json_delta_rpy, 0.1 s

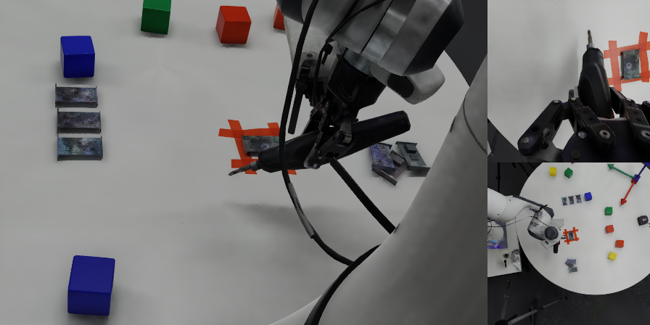R 454 -124 108, 3 15 -99, 99 -15 0, 43. Camera -121 205 701, 65 -27 -71, -19 -96 20

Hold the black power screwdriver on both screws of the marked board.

{"arm": {"position": {"x": -11.1, "y": 1.5, "z": -5.7}, "rotation": {"roll": 5.8, "pitch": -0.4, "yaw": -0.5}, "grip": 0.04}}
